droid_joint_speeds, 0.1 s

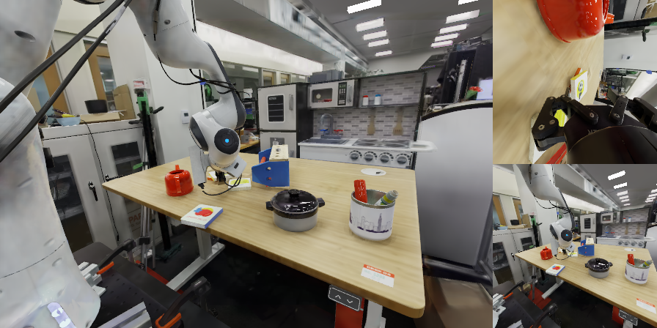R joints 0 26 4 -129 119 136 -68, 600 159 68, 55 68 -48, 31 37 88, 89. Camera -24 -431 331, 79 55 -28, 55 -83 -8

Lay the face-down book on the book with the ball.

[0.09, -0.12, -0.08, 0.11, -0.63, 0.26, 0.00, 0.00]
